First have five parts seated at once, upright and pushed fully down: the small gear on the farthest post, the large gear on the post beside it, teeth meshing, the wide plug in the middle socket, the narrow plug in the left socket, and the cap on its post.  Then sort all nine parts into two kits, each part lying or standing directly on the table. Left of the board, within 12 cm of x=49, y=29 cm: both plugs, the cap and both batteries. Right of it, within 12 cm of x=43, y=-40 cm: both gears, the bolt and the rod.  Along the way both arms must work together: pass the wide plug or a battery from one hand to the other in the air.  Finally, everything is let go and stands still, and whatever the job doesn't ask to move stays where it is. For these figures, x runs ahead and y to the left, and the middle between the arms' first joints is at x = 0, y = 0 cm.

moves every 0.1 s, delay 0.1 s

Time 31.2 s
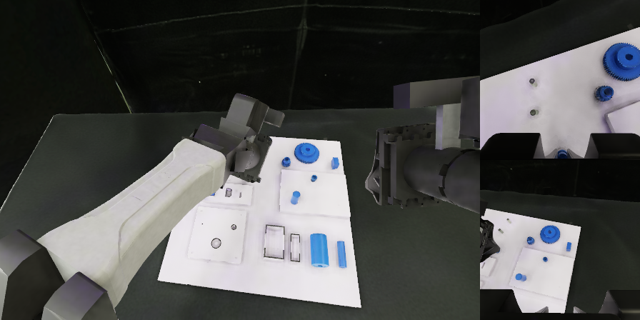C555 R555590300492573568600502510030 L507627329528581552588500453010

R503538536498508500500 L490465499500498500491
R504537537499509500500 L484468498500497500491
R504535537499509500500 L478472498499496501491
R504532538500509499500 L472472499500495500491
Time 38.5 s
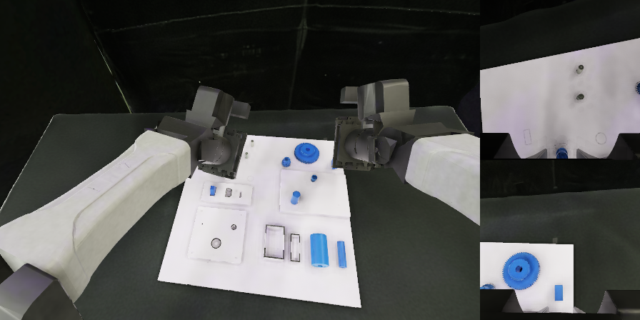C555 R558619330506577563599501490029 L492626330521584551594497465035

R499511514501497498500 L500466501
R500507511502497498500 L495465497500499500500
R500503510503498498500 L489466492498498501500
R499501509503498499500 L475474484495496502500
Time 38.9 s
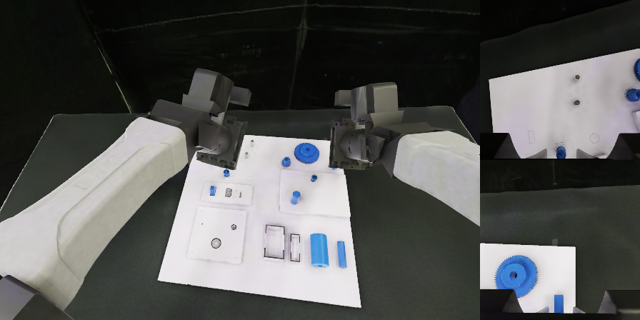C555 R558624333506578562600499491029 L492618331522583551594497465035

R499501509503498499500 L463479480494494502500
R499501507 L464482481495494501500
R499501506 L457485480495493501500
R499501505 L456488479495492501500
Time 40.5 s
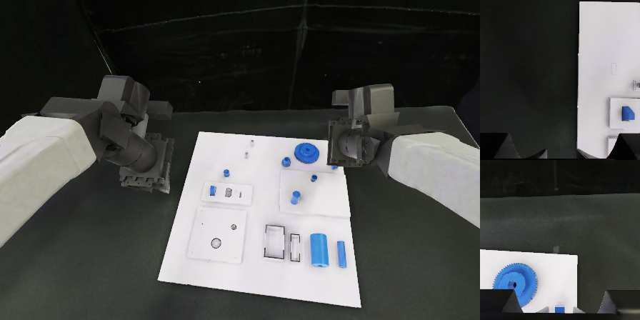C555 R558625336506576565600498493029 L456617313506595532599498488035

R500502497 L485489490500500501500
R500502497 L485489491
R500502497 L485489491500500502500
R500502497 L485489491
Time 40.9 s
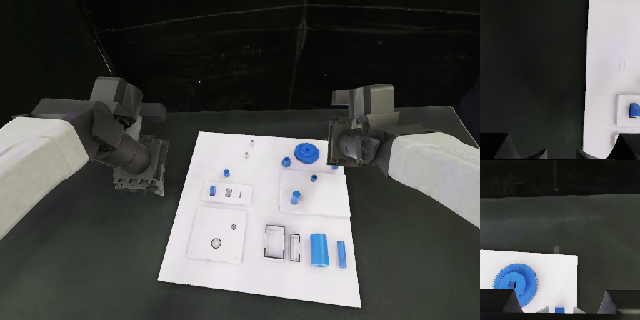C555 R558625336506576565600498493029 L453617312505595530599498490035

R500502498 L485489492
R500502498 L488489493
R500502498 L489489493
R500502498 L491489494
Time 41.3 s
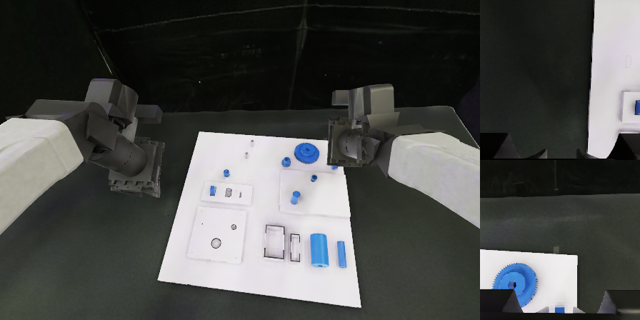C555 R558625336506576565600498493029 L451618311504596529600499491035

R500501498 L492488495
L492488495
L492488496
L493490496
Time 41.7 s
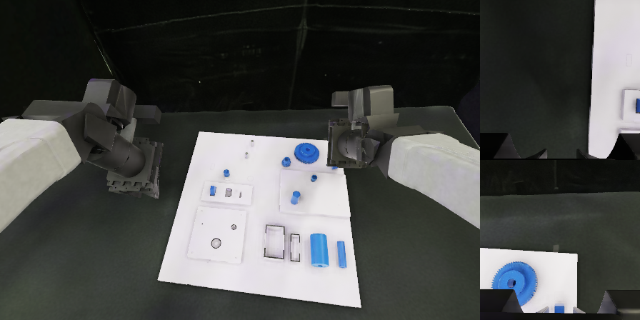C555 R558625336506576564600498493029 L451617310504595530600499490035

L496494498
L499500498
L500503499
L500503499
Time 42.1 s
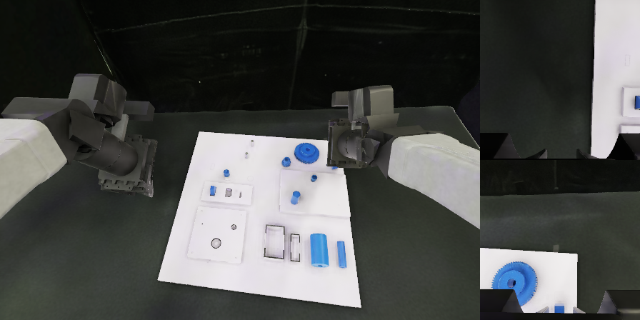C555 R558625336506576564600498493029 L449614310504595532599499489035

L500502500
L501502500
L501502500
L501502500
L500502500
L500502500
L501502500
R500500500500500500471
R500500500500500500471
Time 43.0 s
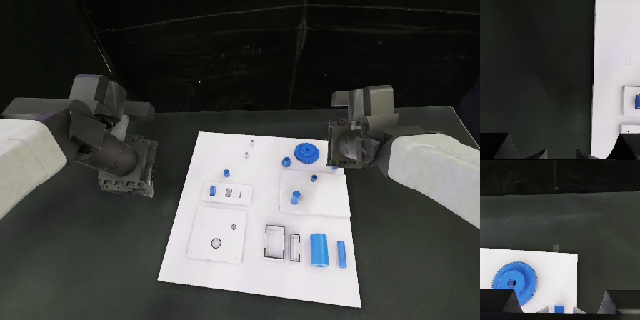C555 R558625336506576564600498493022 L449614310504595531599500489035

R500500500500500500485
R500500500500500500491
R500500500500500500491
R500500500500500500491
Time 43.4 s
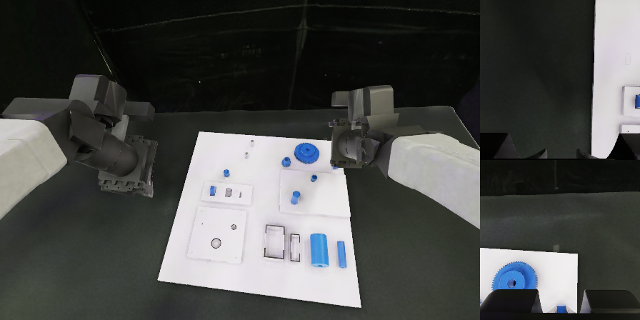C555 R558625336506576564600498493009 L449614310504595531599500489035

R500489499
R500477499
R496461498
R492446497
R481441497502501500491
R470442495503501499491
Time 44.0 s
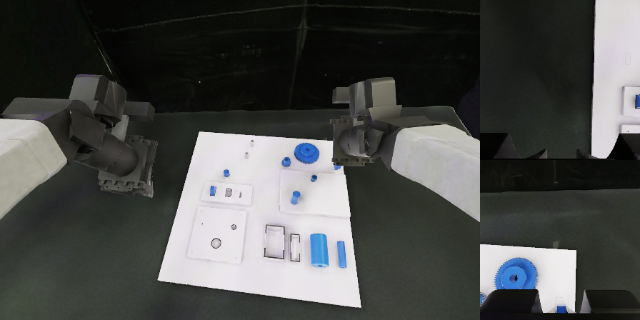C555 R557621334506579561600498493009 L449614310504595531599500489035

R459458490502502498491
R457475487500503497491
R462485486499505497491
R465487489500506497491
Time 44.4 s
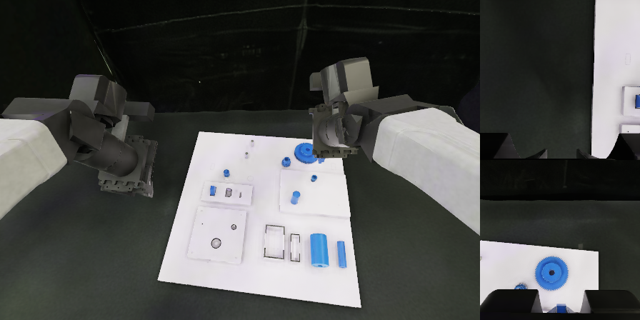C555 R543613332505579561600496496009 L449614310504595531599500489035

R465488492501506497491
R464492494501506497491
R461499493500506497491
R461504492499506496491
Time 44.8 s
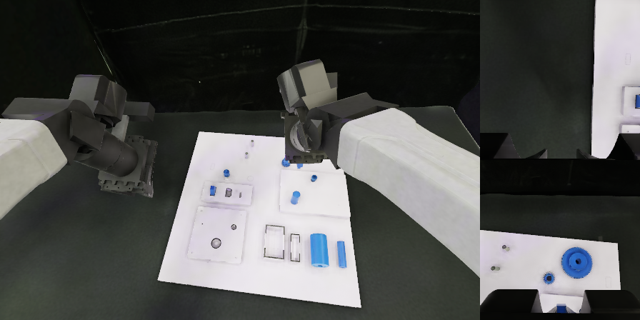C555 R530611328508580560600494495009 L449614310504595531599500489035

R462505491499506496491
R462503491499506496491
R462502492500506496491
R462501492500506496491
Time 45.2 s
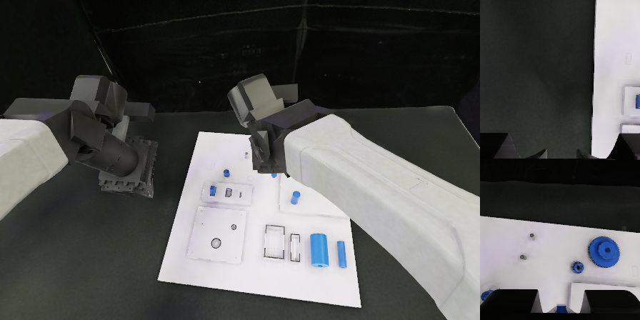C555 R516614324511581558599491494009 L449614310504595531599499489035

R462502491500506496491
R464503491499506496491
R472502492499506497491
R478502493499506497491
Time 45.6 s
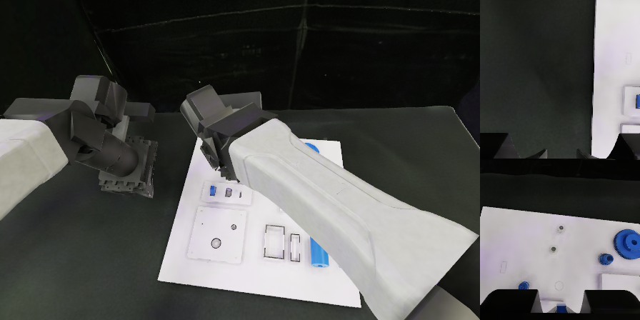C555 R502616322514581556599488493009 L449614310504595531599499489035

R483501493500505496491
R485500496500505497491
R486502496501503497491
R488502497501503498491
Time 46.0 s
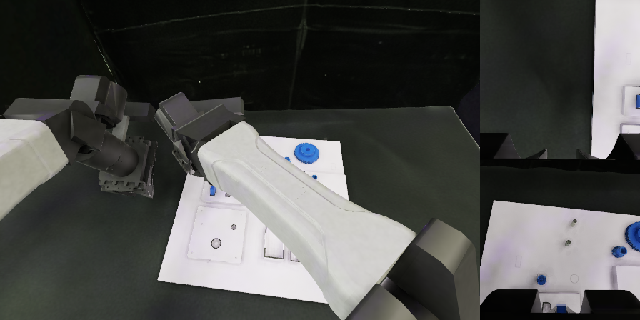C555 R496617320517582555599486491009 L449614310504595531599499489035

R491503498501503498491
R493501500501503498491
R494502501502502499491
R495503501
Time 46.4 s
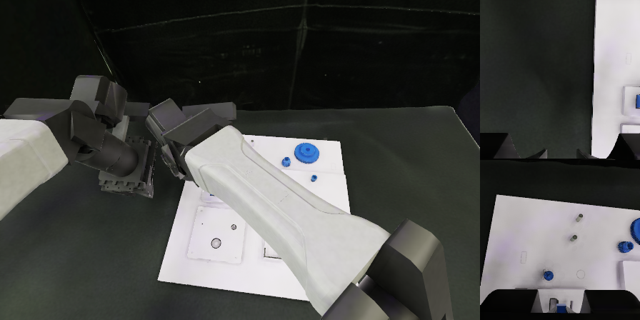C555 R494619319518583553598485490009 L449614310504595531599499489035

R495503501
R495505502
R496508502
R496508502
R496507502
R495503504503501500491
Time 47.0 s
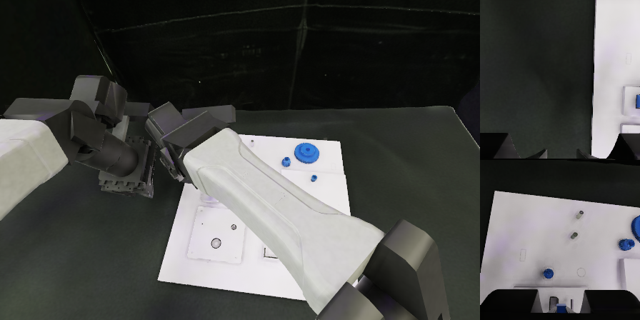C555 R494620318519583553598484490009 L449614310504595531599499489035

R494503504503501500491
R494503504503501500491
R494503504503501500491
R494502504
R495501505
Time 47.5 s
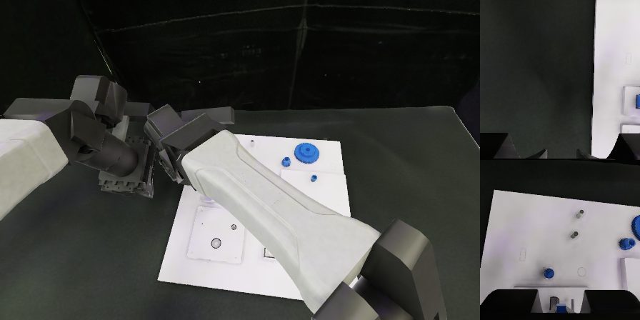C555 R493621318520582553598483489009 L449614310504595531599499489035

R497498505
R498496505
R498494504
R499495503
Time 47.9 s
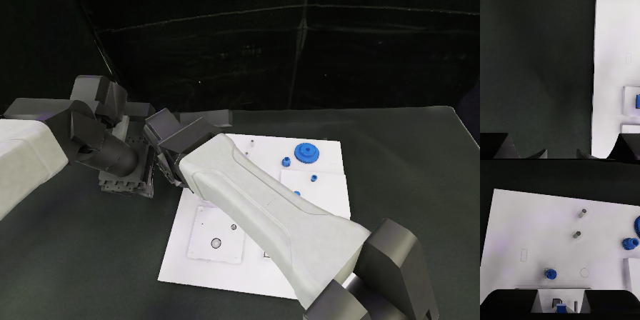C555 R493622318521582554598483489009 L449614310504595531599499489035

R500496502
R501498500
R501498500
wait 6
R500501499
R500503499500501500491
R500505499
R500506500
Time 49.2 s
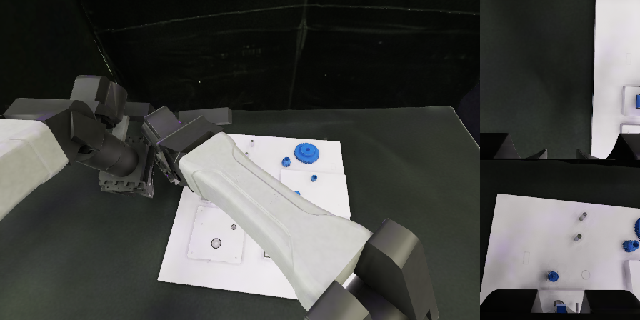C555 R492621319520581555598484488009 L449614310504595531599499489035

R501508499499501499491
R501510499
R501510499
R501510499
R501510499
R501510499
R501510499
R501509499
R501508499
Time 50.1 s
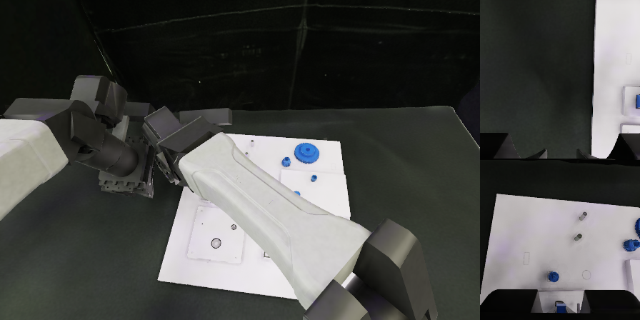C555 R492622319520581554598484487009 L449614310504595531599499489035

R502506499
R501503499
R501502499
R501502499
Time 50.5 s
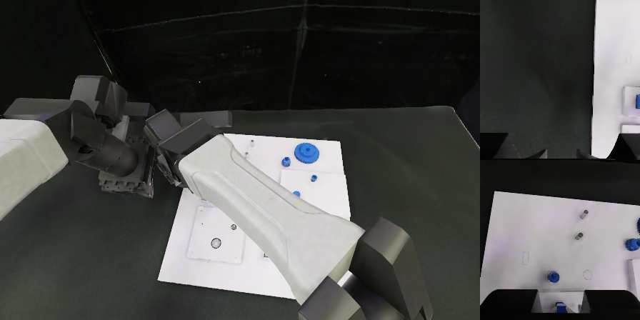C555 R492623319521582554598484487009 L449614310504595531599499489035

R501502498
R501501499
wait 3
R498501501500500501491
R495501503500500502491
R495501503
R494501503501500503491
R493501504501500503491
R493500504501500503491
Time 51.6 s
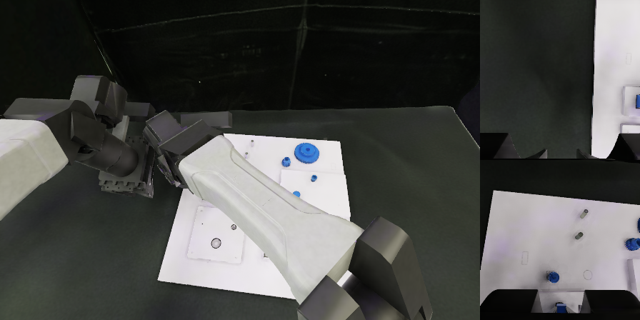C555 R492624319521581554598484487009 L449614310504595531599499489035

R494500504
R497499504501500502491
R499497504502500501491
R499498503501500500491
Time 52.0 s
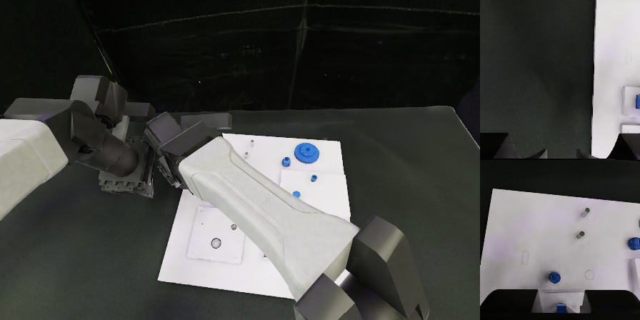C555 R492625319521582554598484487009 L449614310504595531599499489035

R499499502
R500499502
R500500501500500500491
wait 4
R500500500502500502491
R501501500503500505491
R501500499505500507491
R499500498505499509491
R500501498505499509491
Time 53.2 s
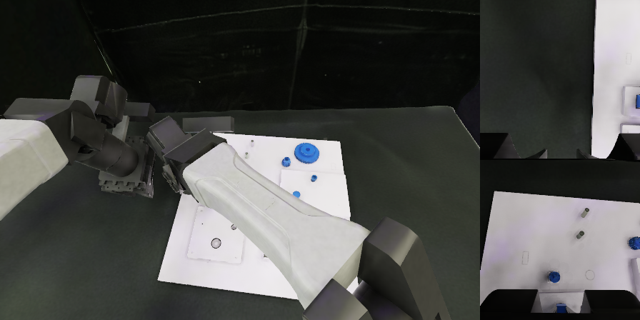C555 R492625319518580557598487486009 L449614310504595531599499489035

R500502497505499510491
R500502497504499510491
R500502497503499510491
R500501497501499507491
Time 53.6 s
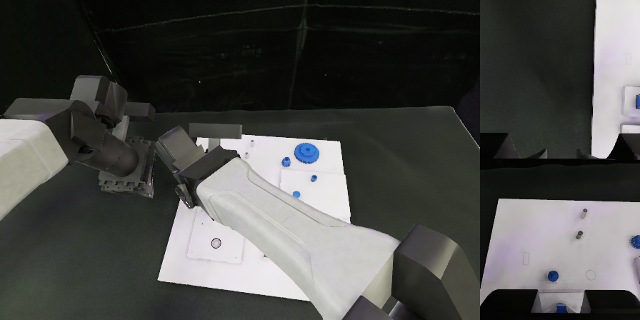C555 R492626319513576564599495486009 L449614310504595531599499489035

R500501498499499506491
R500501498498499504491
R500501498497499504491
R500501498497499504491
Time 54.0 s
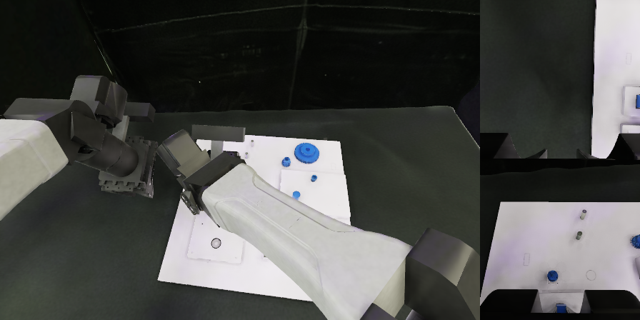C555 R492626319511575565599498485009 L449614310504595531599499489035

R500501498498499503491
R500501498
R500501498
R500501498
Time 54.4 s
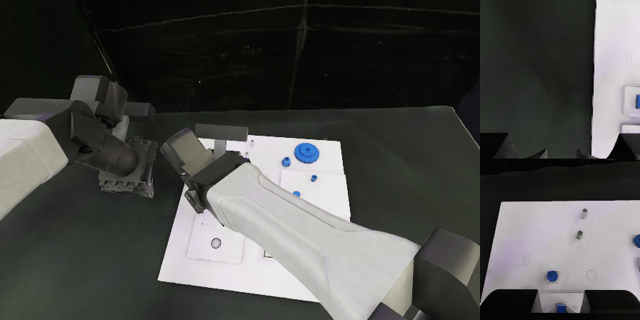C555 R493626319509576565599501486009 L449614310504595531599499489035

R500501498
R500501498
R500501498
R500501498
R500501498499500500521
R500501498499500500521
R500500498499500500519
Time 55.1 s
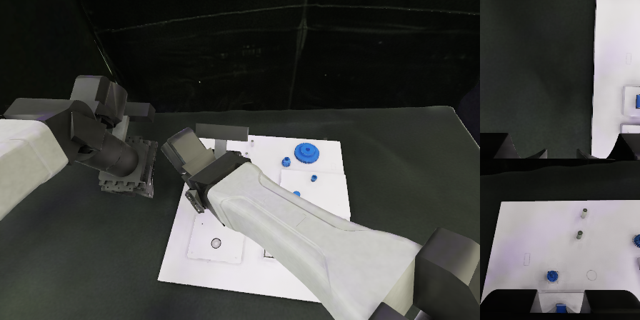C555 R492626318508577564599501486020 L449614310504595531599499489035

R499496501
R499494503
R499494503
R499485503
R500477502
